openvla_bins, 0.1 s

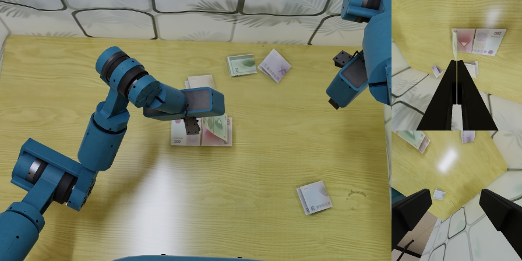R 297 -78 1006, -1 29 96, 74 -64 21, 68. L 16 -43 1134, 34 7 94, -94 8 34, 1. Camera 1229, 0 -28 -96

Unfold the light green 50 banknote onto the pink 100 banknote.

128 128 128 128 128 128 245 126 129 132 128 128 128 0
